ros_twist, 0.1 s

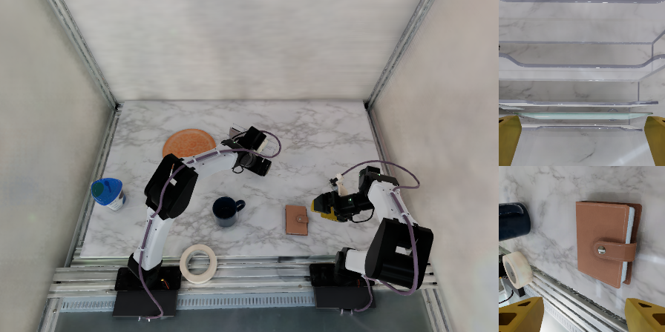R 182 -237 107, 8 68 -73, -7 -73 -69, 54. L 407 -35 53, 41 -26 -87, -52 -85 1, 84. Camera -160 16 970, 51 -3 -86, -2 -100 2

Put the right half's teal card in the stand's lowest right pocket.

right_twist: {linear: {x: 0.000, y: 0.000, z: 0.000}, angular: {x: 0.00, y: 0.00, z: 0.00}}
right_gripper: {position: 0.055}
left_twist: {linear: {x: -0.007, y: 0.005, z: -0.012}, angular: {x: 0.00, y: 0.00, z: 0.00}}
left_gripper: {position: 0.081}
